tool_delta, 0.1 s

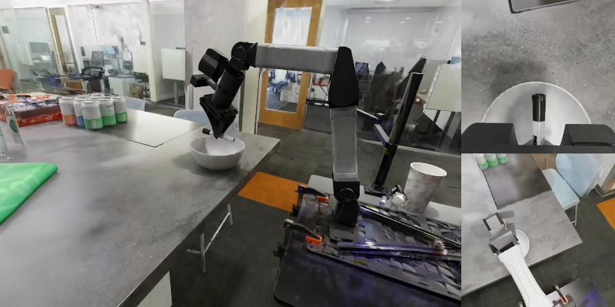R -26 245 697, -37 87 32, 64 -1 77, 13. Camera 345, 2 40 92, 100 -5 0

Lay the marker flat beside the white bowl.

R508519506502501496487
